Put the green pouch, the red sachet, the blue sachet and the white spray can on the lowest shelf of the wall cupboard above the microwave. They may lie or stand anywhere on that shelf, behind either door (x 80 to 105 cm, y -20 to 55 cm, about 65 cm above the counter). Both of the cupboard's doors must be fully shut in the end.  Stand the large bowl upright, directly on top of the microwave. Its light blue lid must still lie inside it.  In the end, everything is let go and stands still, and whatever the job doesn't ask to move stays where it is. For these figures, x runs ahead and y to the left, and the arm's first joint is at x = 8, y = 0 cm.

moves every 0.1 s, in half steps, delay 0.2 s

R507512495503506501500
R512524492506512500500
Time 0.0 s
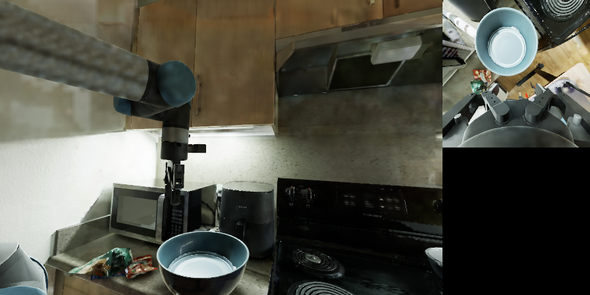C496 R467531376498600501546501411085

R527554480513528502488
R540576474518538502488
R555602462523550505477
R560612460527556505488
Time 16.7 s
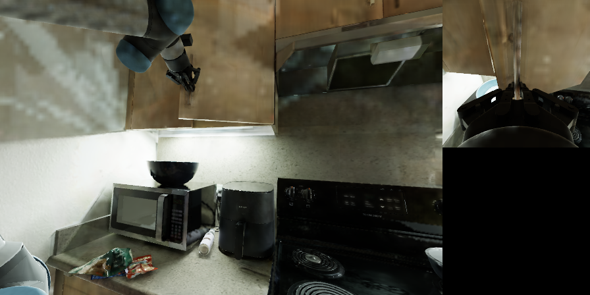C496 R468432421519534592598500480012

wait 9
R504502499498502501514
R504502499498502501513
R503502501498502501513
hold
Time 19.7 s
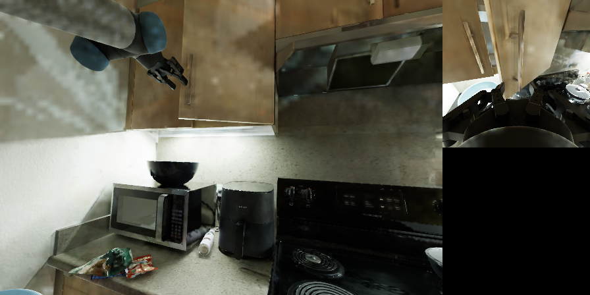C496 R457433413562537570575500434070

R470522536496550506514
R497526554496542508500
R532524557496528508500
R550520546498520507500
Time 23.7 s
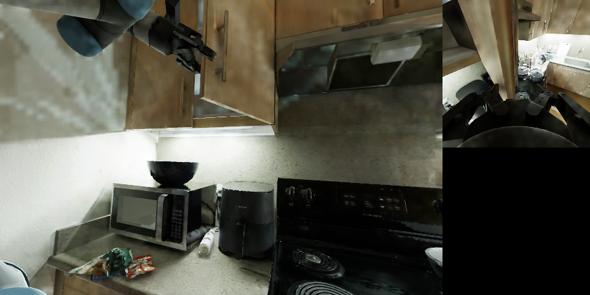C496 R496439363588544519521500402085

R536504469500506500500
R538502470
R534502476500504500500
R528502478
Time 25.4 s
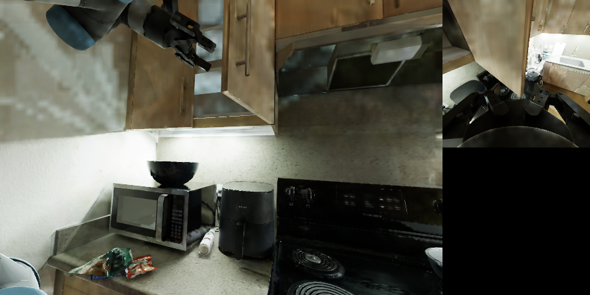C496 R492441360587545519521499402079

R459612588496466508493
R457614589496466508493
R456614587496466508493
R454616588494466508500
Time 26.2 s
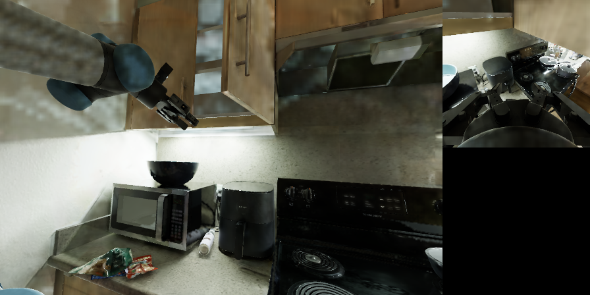C496 R475481391568554550560498420064

R483632574493460509500
R494636568492458507500
R511642556490458508500
R521642550489456506500
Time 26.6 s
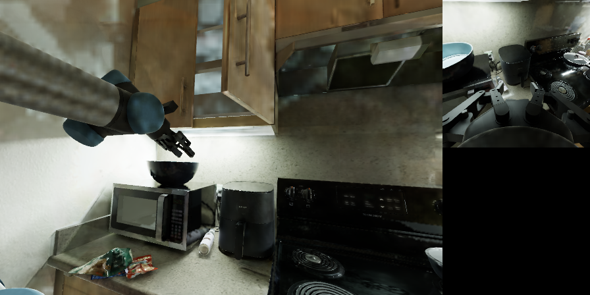C496 R471504405551560562578499437063

R536642536489456506500
R543642532489454506500
R546642529489458506500
R545642531489460506500
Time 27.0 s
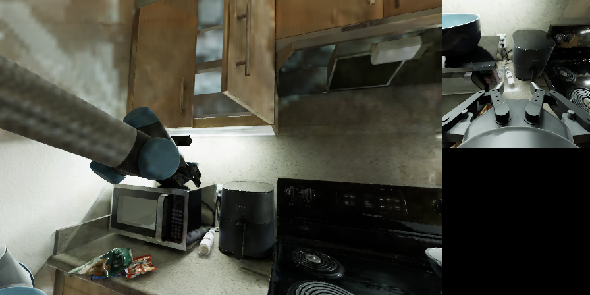C496 R476530413529566569593499462063

R537640540492468503500
R533638548494474502500
R521624554496486501500
R515612554496492501500
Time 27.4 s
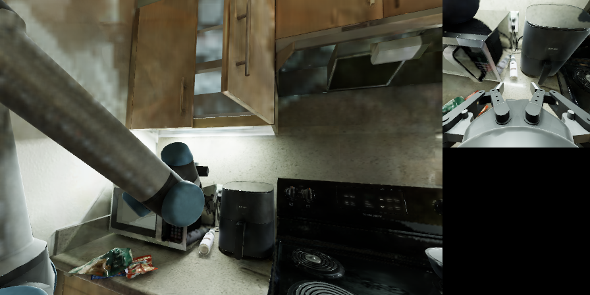C496 R484556421512570571599499484063

R507578544
R505554532
R503520514
R502508506
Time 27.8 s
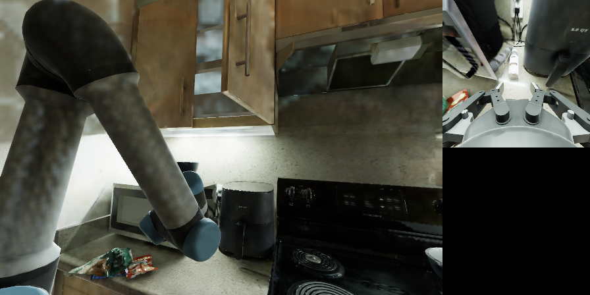C496 R486572429509571570599500487063

hold
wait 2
R500510513503500503500
R502518523506500506500
R501542551513502514500
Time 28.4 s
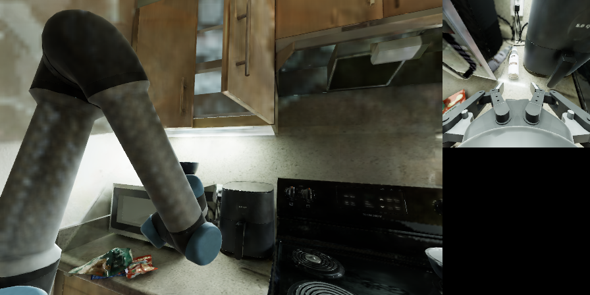C496 R486573430509571570599500487063

R503556569518502521500
R502576590521502524500
R502582599521502524500
R499578596514502516500
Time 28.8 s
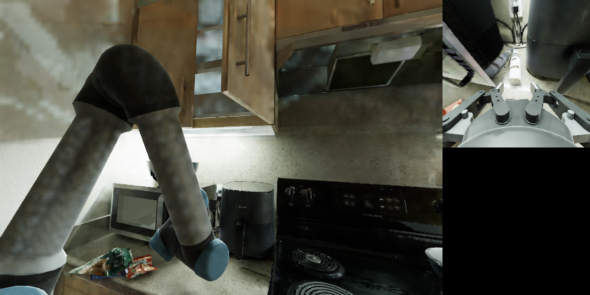C496 R486583441502564577598513487063

R498568585507500508500
R496550567
R496542554
R497530539
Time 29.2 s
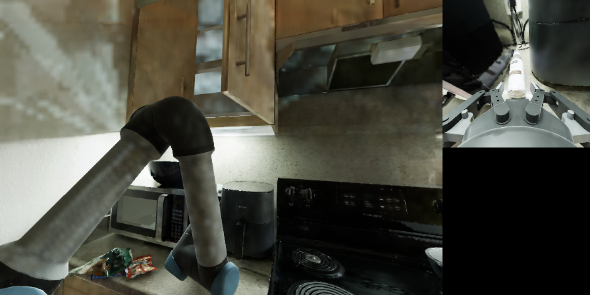C496 R486595457498559581597520487063

R498526532
R500514517500500500460
R499506509500500500460
R500500500500500500460
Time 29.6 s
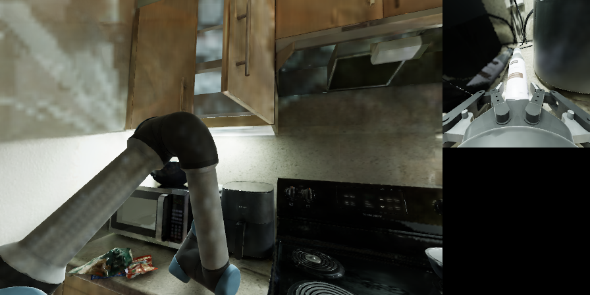C496 R486600463498559581597521487061

R500502500500500500460
R500502500500500500460
R498502501500500500460
hold
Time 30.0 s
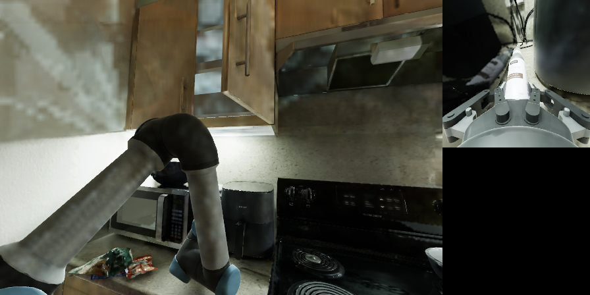C496 R486600464498559581597520487049

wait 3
R499492492
R499480484
R496464463
R493452449
R492448433
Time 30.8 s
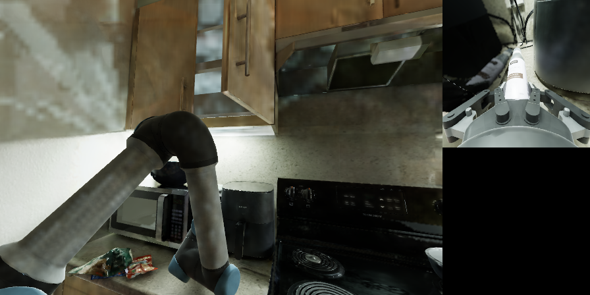C496 R486598461498559581597521487049

R492450429
R494462441
R496470459
R500484481
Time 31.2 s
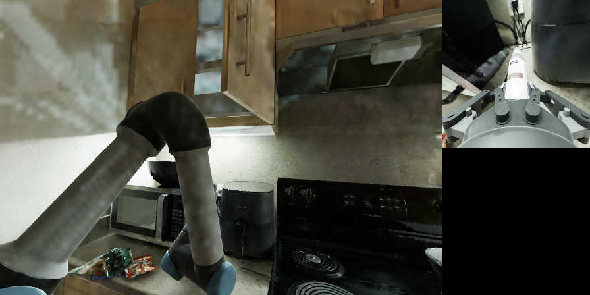C496 R484590449498559581597521487049

R501490491
R502494499
R500494500
R500494500
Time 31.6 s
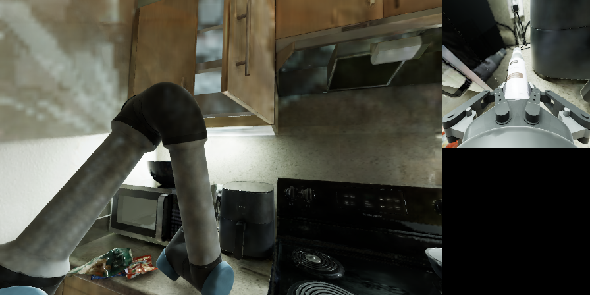C496 R484588446498559581597521487049

R500496500
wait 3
R497484492
R495470487
R488434470501504496490
R483410462500504494490
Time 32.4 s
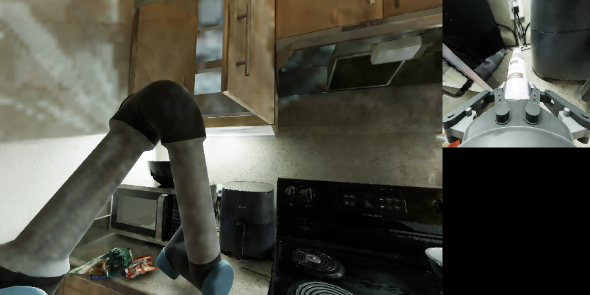C496 R483585445498559581597520487049

R476380449501506491490
R475370445501504491490
R473364440501506489490
R473364440501506489490
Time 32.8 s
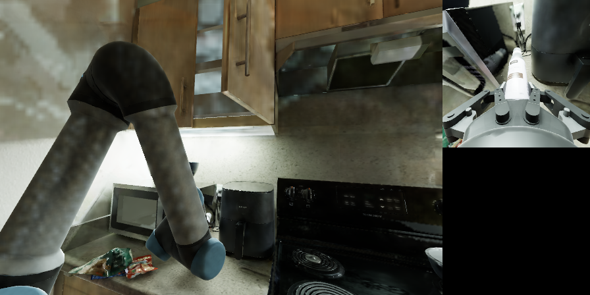C496 R479566437504558581597516484049

R473364440501506491490
R473364441501506491490
R473364441501506491490
R474362443501506489490
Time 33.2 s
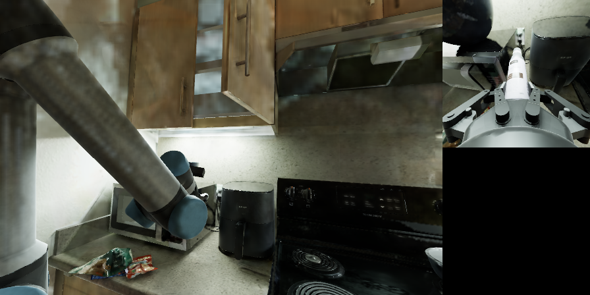C496 R474540426510557582598510481049

R477358451501506491490
R479356457501506491490
R480352467502506493490
R479350471502504493490
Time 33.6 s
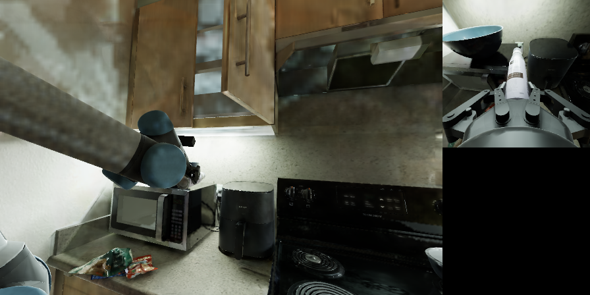C496 R469515416516556581597505477049

R481348483501504496490
R483348489501504496490
R485348501501506496490
R485346505503506497490
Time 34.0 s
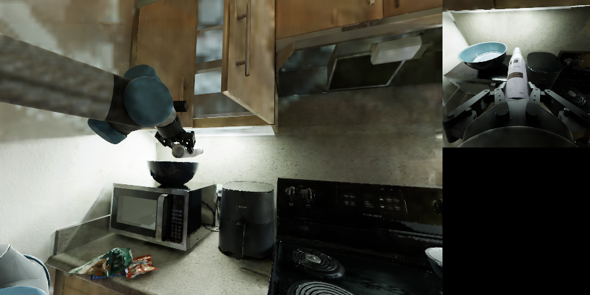C496 R466487412520555581597501475049

R486348515504506499490
R488350519
R490352527502504499490
R493352530
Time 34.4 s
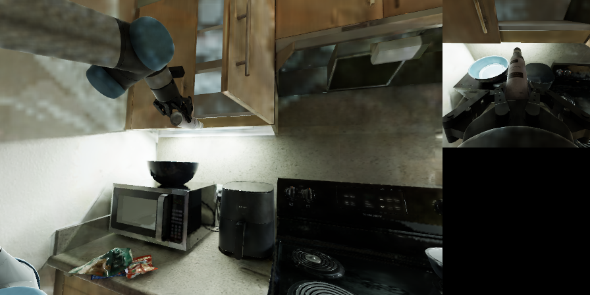C496 R463459414524553581596500471049

R506370553
R515388573
R533430607500496500490
R544458627502492499490
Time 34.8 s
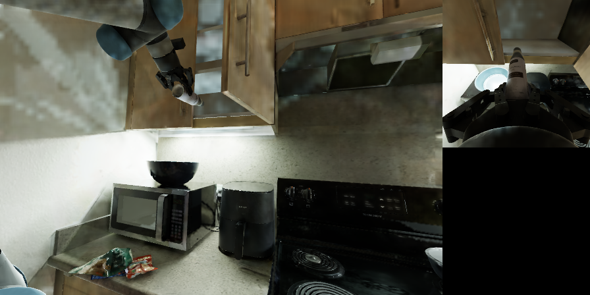C496 R463434422525552582595500470049

R553488642500488500490
R554498644500488500490
R556504644500488500490
R557506645500488500490
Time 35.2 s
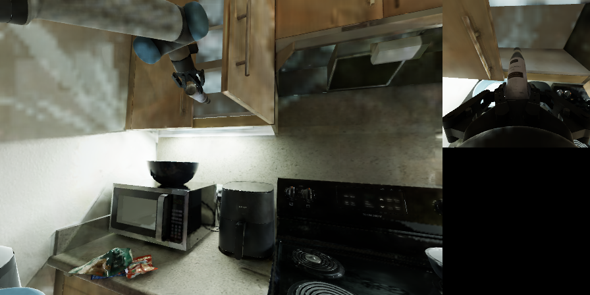C496 R472429446520552583597500476049

R547506647500480500490
R537508650500474500490
R511512649500454500490
R492516649498442501490
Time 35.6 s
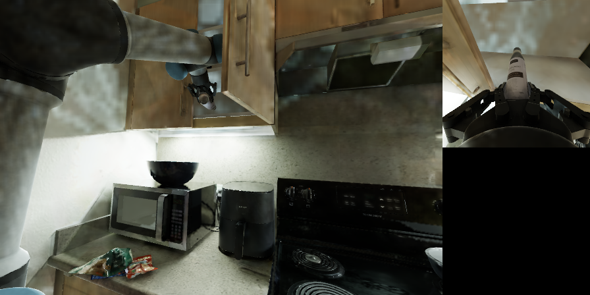C496 R481429473511551585599500488049

R475520623500436500490
R473522598500442500490
R477522561500456500490
R482520544498468501490
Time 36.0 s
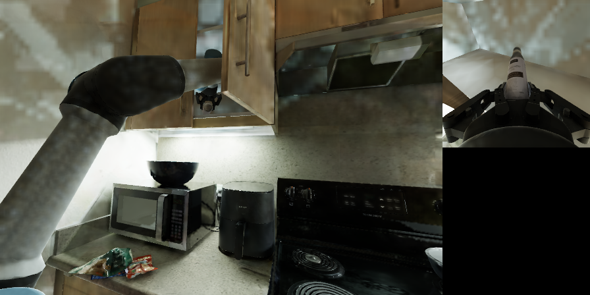C496 R478432496479551583597500525049

R491520524500484500490
R496522518500494500490
R499518509500500500516
R498508505500500500516
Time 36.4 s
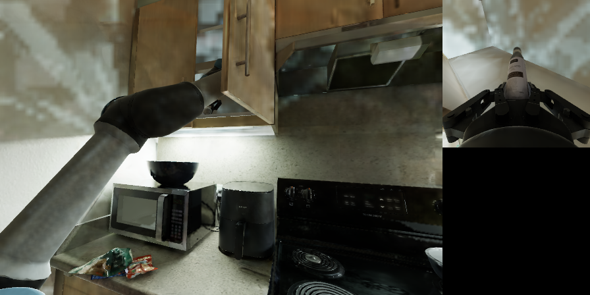C496 R475435501467551579592500538049

R498500501500498500516
R498500501500500500512
hold
R501504502
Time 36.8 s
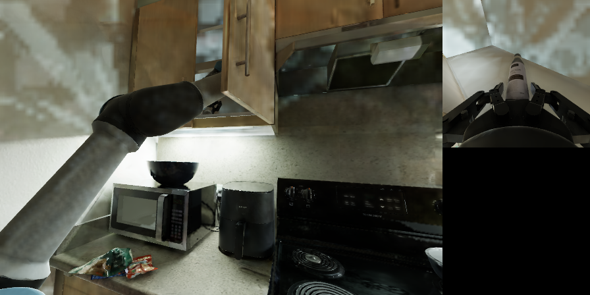C496 R475435502467551579592500538065

hold
hold
hold
hold
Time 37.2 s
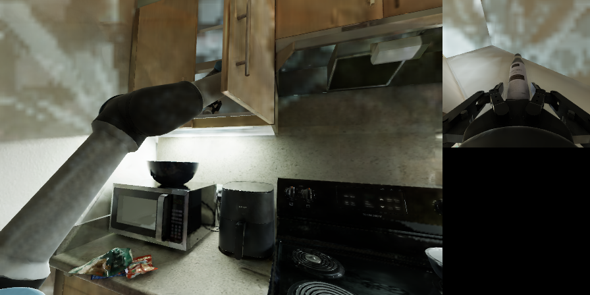C496 R475436502467551579593500538065

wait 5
R502484499503502501500
R502468495508506504500
R506446487514512504500
R509436482516516505500
R518448466514528504500
R524472454508540504500
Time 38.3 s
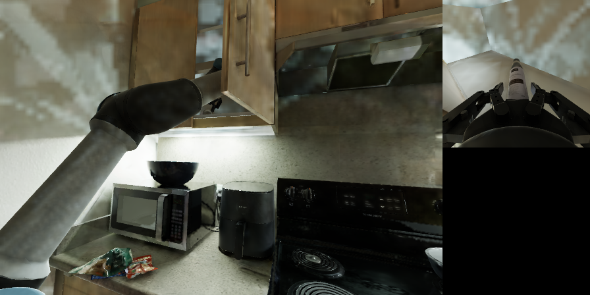C496 R476428500471545585595500532065

R528490421504552501500
R526494398502558499500
R514504368501552497500
R500510354499546498500
